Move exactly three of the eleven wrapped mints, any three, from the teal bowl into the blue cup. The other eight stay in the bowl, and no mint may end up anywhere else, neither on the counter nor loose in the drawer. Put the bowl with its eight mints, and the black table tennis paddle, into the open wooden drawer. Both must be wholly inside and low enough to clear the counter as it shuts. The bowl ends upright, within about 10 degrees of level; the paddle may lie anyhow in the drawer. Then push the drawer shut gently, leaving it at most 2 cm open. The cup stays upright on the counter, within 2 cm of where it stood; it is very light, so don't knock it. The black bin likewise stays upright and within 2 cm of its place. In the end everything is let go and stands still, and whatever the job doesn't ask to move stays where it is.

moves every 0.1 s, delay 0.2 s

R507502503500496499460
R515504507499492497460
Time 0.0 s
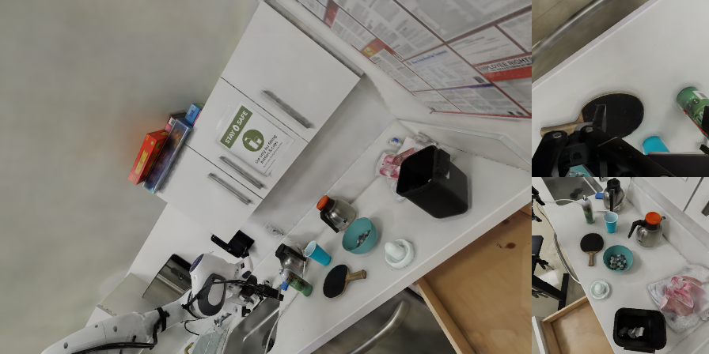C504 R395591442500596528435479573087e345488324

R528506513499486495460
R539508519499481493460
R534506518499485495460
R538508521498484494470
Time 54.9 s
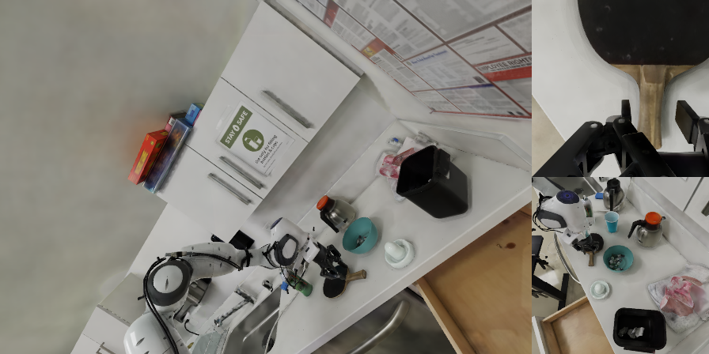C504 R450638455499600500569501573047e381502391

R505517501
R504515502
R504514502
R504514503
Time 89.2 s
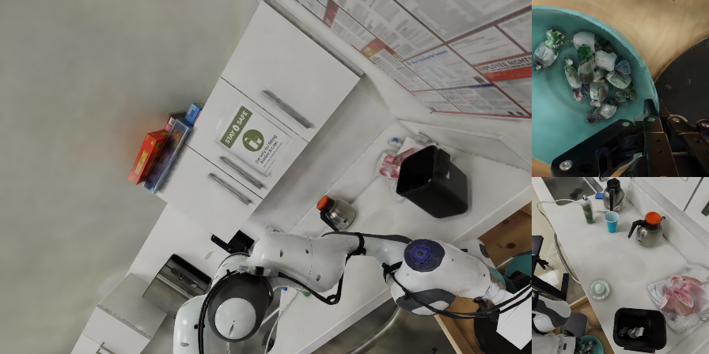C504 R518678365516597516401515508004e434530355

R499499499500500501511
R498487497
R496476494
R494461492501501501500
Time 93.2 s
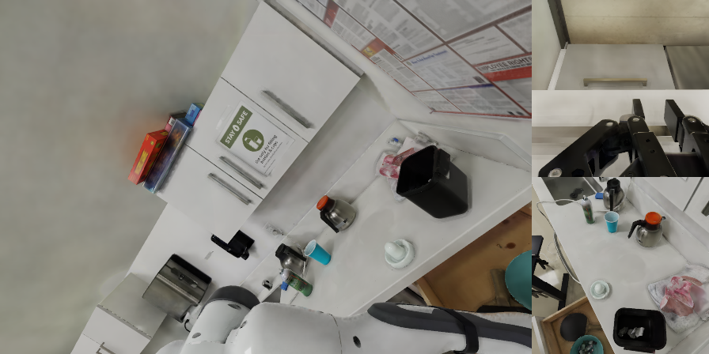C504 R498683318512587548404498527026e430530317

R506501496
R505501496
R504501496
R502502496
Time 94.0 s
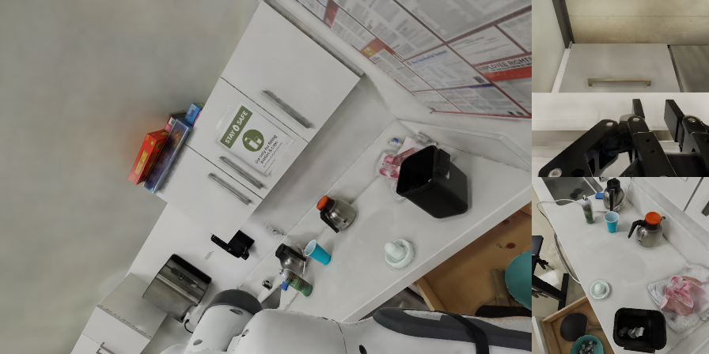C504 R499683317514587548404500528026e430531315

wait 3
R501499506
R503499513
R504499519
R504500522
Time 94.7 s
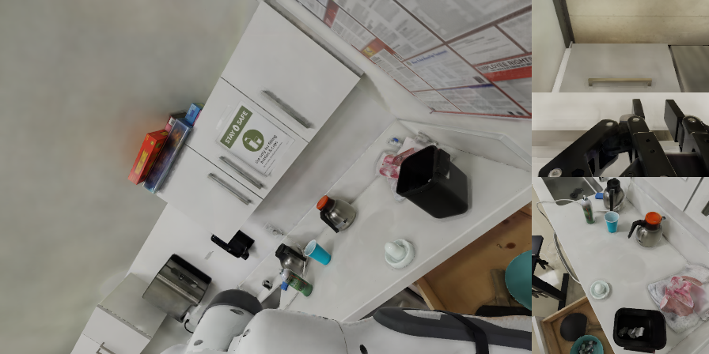C504 R500683318514587548404500528026e430531316

R503501524
R503500526
R504499533
R504497538
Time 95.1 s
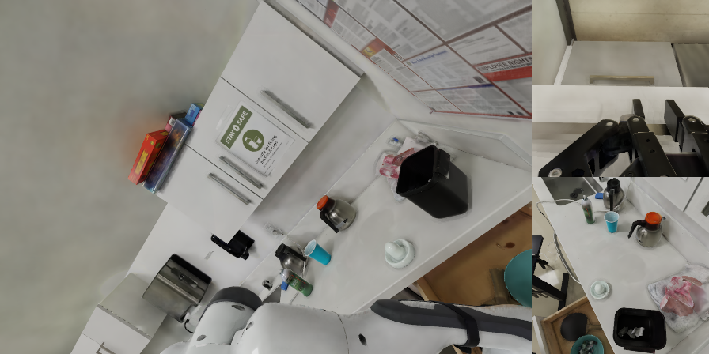C504 R502684322515587547404501527026e431532317

R505497547
R506496555
R507496560
R507496562
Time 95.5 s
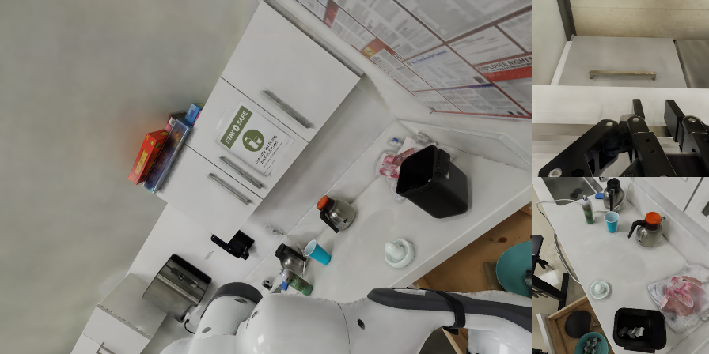C504 R504684329515587547404502527026e432532320

R504496551
R503496550
R504496550
R503497541
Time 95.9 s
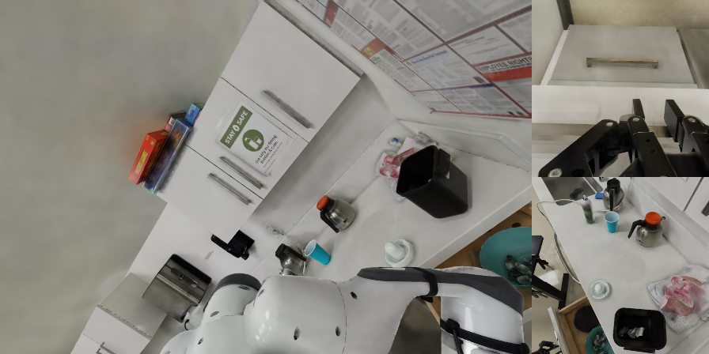C504 R507684344515587547404502527026e434532326

R505497545
R507497549
R507497543
R508497548
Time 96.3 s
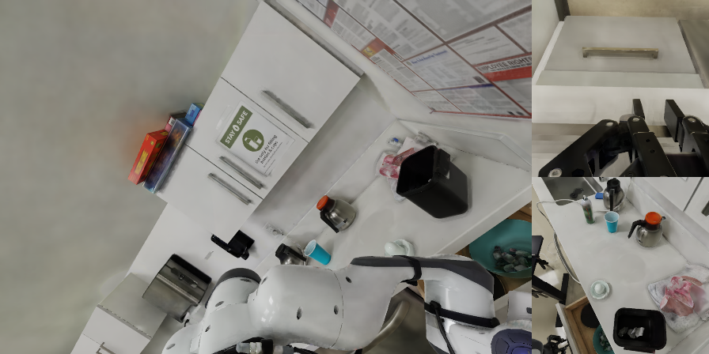C504 R509684354514587547404502527026e435533330

R508497552
R507497545
R508497549
R508497553
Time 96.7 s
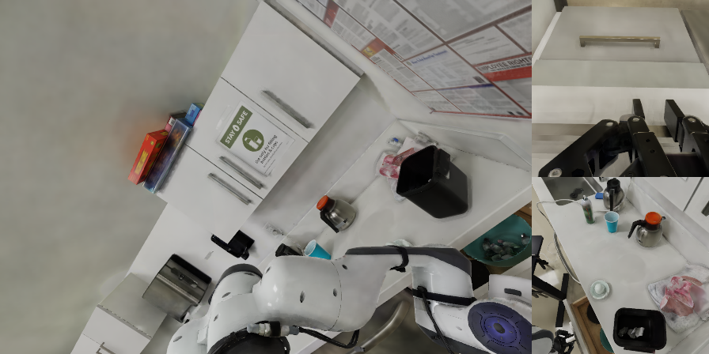C504 R511684364514587547404501527026e436534335

R508497545
R508497547
R508497549
R508497546
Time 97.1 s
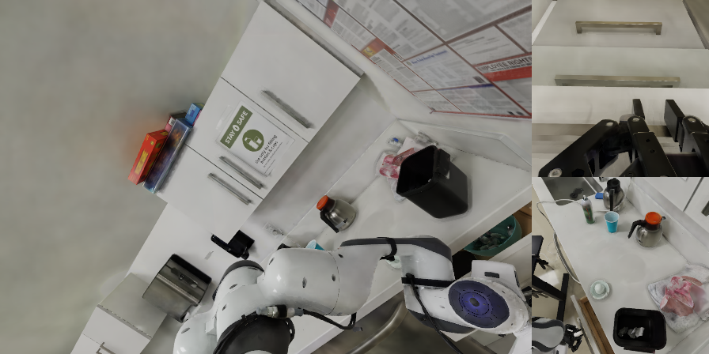C504 R514684375514587547404501527026e437536340

R508497544
R507497540
R506497536
R505498527
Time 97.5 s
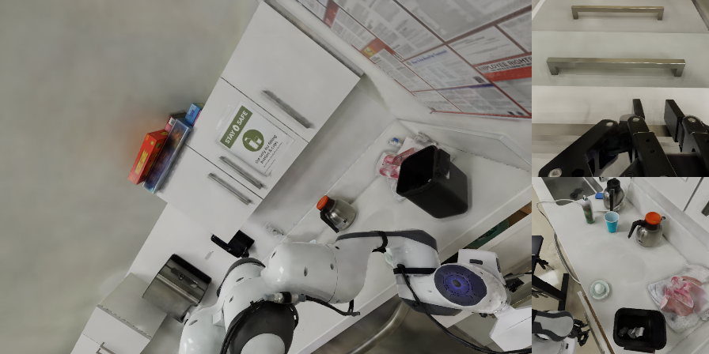C504 R516684385514587547404501527026e438537345

R504498525
R504498523
R504498522
R503498520
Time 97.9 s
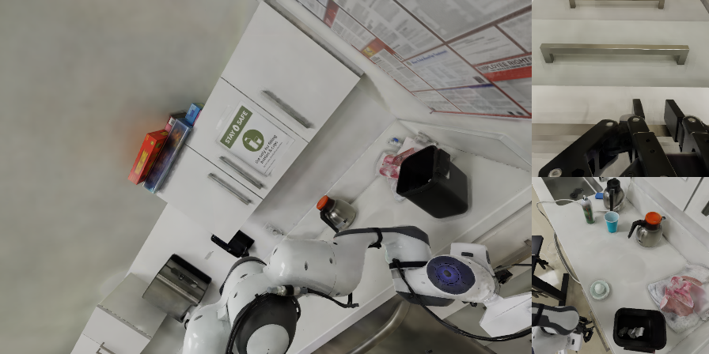C504 R517684391514587548404501527026e438539349

R503498520
R503498520
R503498520
R503498521
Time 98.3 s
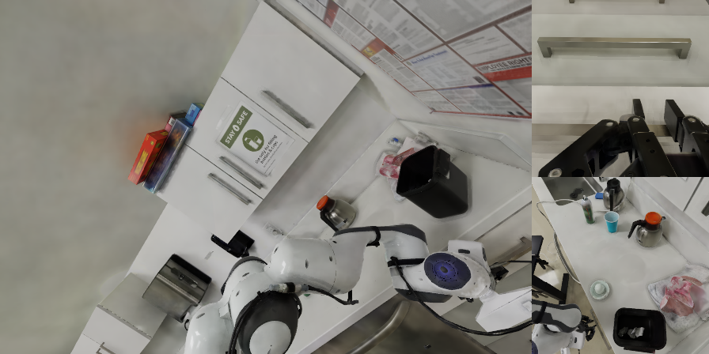C504 R518684394515587548404501528026e438539350

R502498518
R502498515
R501498513
R500498511
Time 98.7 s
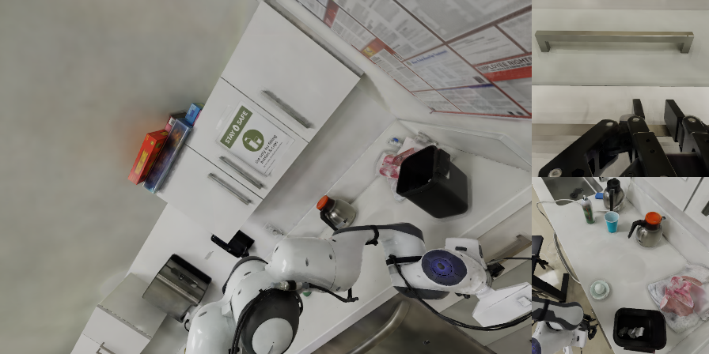C504 R519684397515587548404501528026e438540351

R500498510
R500498510
R500498510
R500498508
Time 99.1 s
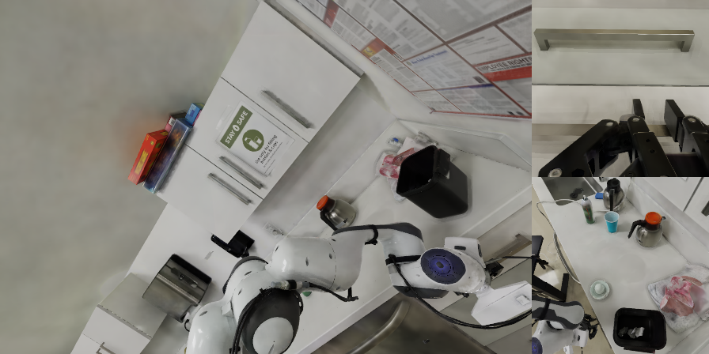C504 R519684397514587548404501528026e438540352

R500498505
hold
R500499498
R500500496
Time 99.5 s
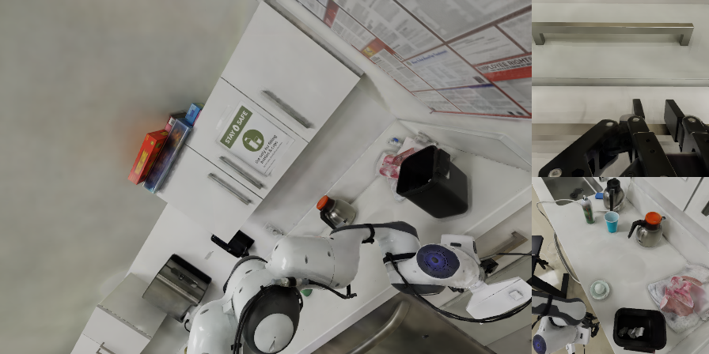C504 R519683400514587547404500528026e438541353

R500500496
R500500496
R500500496
R499500496
R498500497
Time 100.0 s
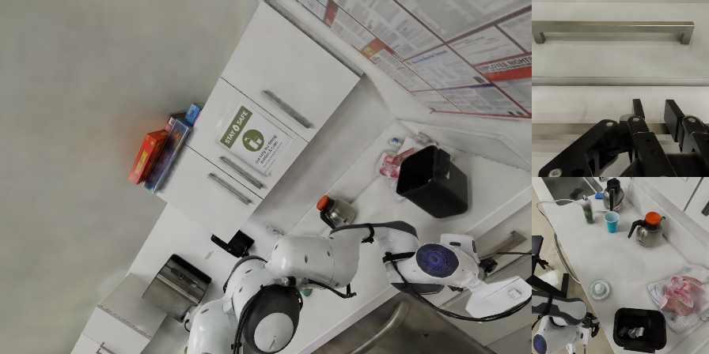C504 R519683400514587547404500528026e438541353

R498501497
R498501497
R498500498
R498500499
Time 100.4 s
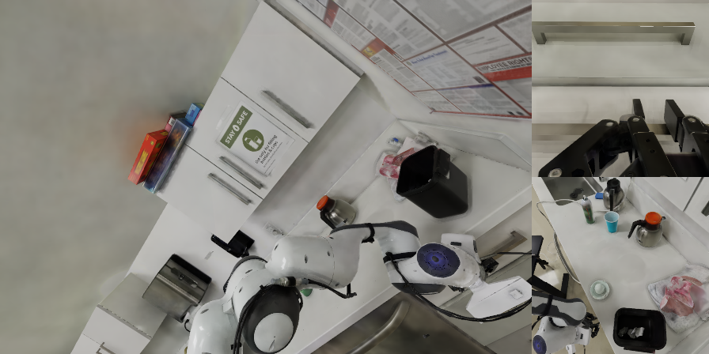C504 R519683400514587548404500528026e438541353

hold
hold
R496498491500499500540
R494497482500499500540
R491492472500499500540
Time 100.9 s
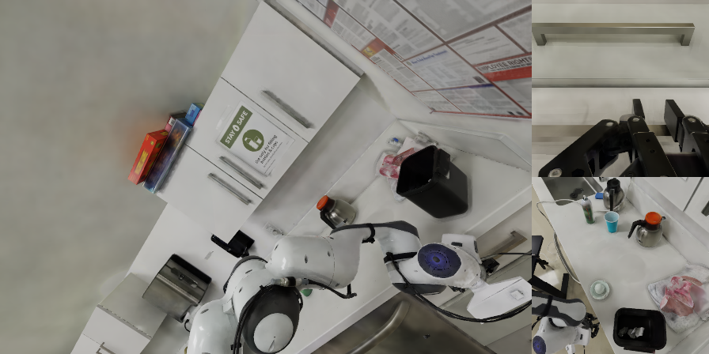C504 R519683400514587548404500528027e438540353

R489486466500499499540
R487473462501498499540
R484463461501498499530
R484458465501498499520
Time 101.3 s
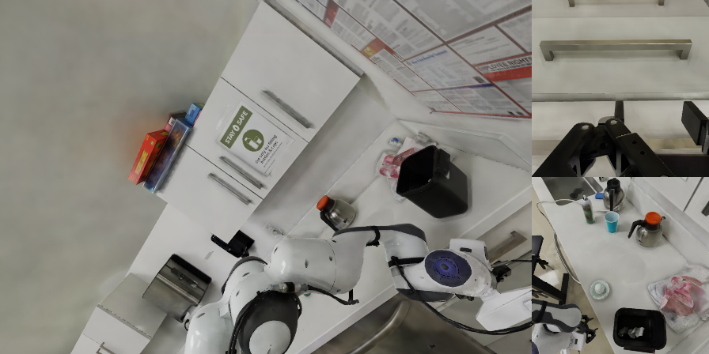C504 R518683391514587547404500529062e438538349

R483458469501498499511
R485469482
R487480492
R489490499
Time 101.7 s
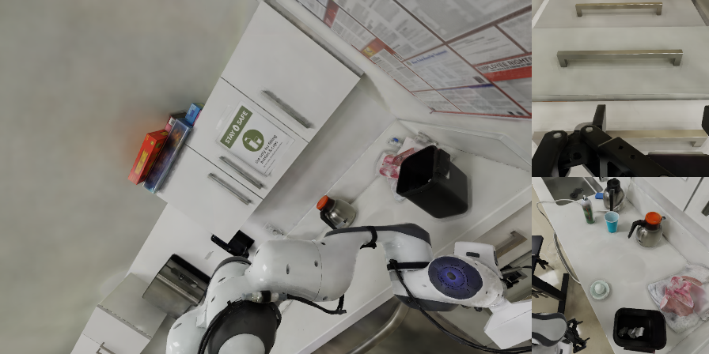C504 R516674380514587548404499529087e435530343

R491495503
R494497503
R497496502
R500496500
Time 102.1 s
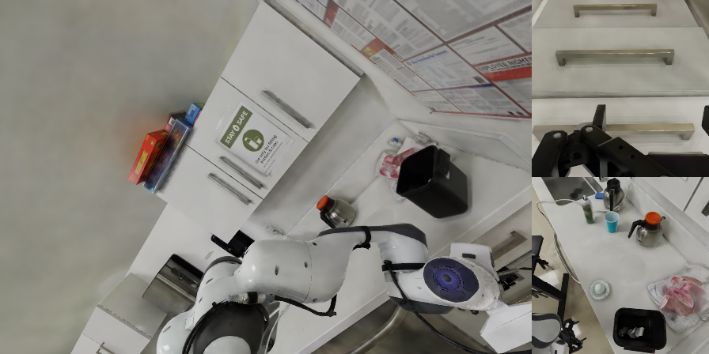C504 R514671379513587548404499528087e433526342

R501497499
R502498499
hold
hold
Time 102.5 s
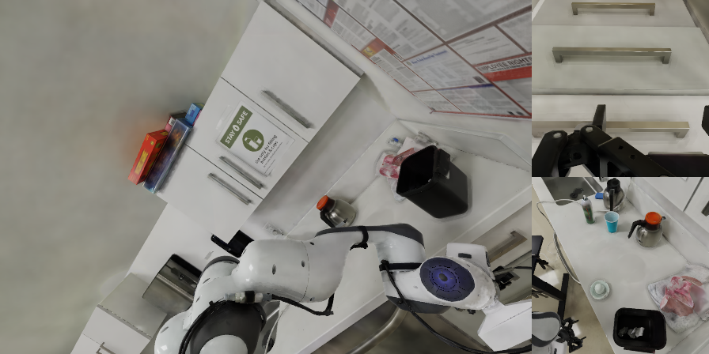C504 R513670379513587548404500527087e432525342

R501501499
R501501499
R501501499
R501501499
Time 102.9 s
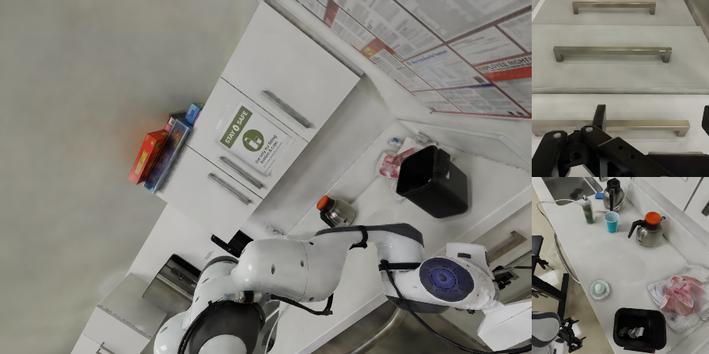C504 R513670379513586549404500527087e432525342

hold
hold
hold
hold
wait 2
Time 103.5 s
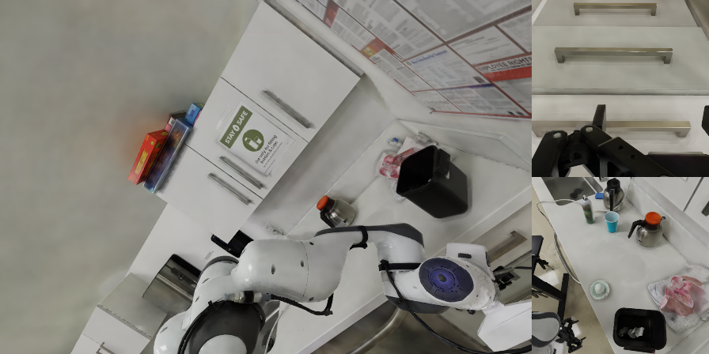C504 R513670379514587548404500527087e432525342

hold
hold
hold
hold
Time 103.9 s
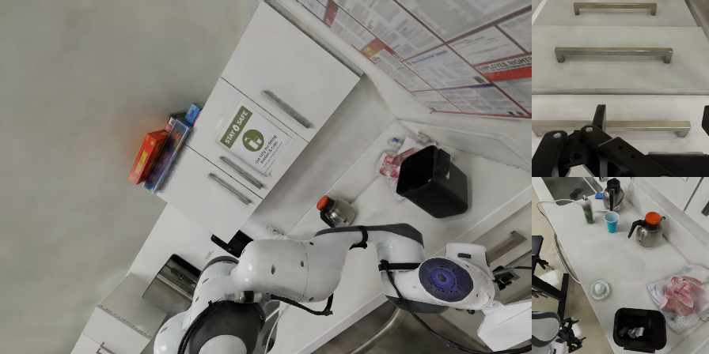C504 R513670379514587548404500527087e432525342

hold
hold
hold
hold
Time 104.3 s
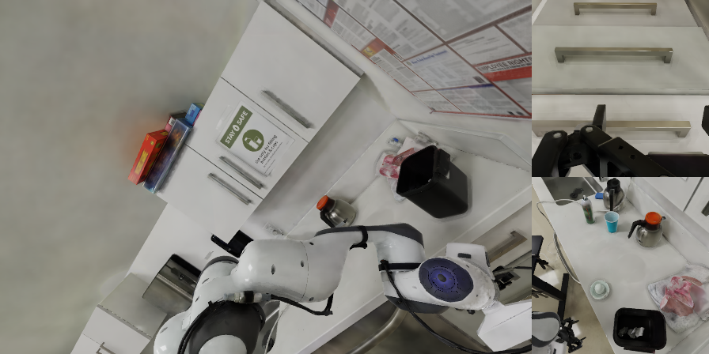C504 R513670379514587548404500527087e432525342

done
